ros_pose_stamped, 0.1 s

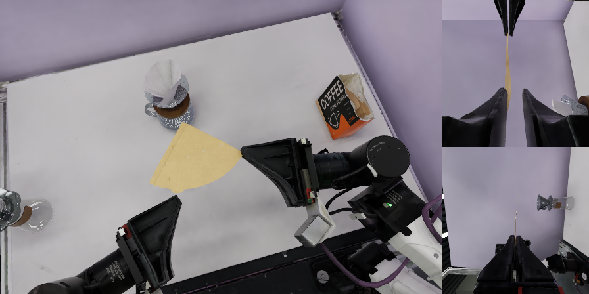R 255 -79 345, 16 99 3, 2 2 -100, 1. L 207 52 336, 31 -95 0, -2 -1 -100, 16. Camera 138 -3 781, 31 -8 -95, -25 -97 0
right_pose: {position: {x: 0.2554, y: -0.0788, z: 0.3447}, orientation: {x: -0.696, y: 0.050, z: -0.063, w: 0.714}}
right_gripper: {position: 0.0011}
left_pose: {position: {x: 0.2066, y: 0.0516, z: 0.3357}, orientation: {x: -0.116, y: 0.696, z: -0.701, w: 0.105}}
left_gripper: {position: 0.0157}

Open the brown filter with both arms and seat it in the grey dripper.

right_gripper: {position: 0.0003}
left_pose: {position: {x: 0.2137, y: 0.0482, z: 0.3472}, orientation: {x: -0.112, y: 0.687, z: -0.707, w: 0.123}}
left_gripper: {position: 0.0148}
